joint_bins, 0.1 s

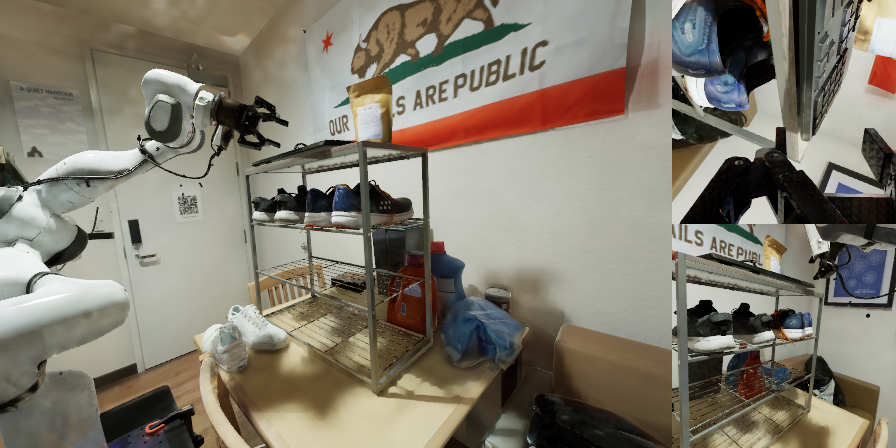R joints -76 -74 42 -120 45 127 79, 501 -6 687, 73 -55 -41, 44 -8 89, 59. Camera 86 -651 527, 67 73 -12, 73 -68 -7

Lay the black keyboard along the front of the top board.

129 127 126 127 128 127 127 255
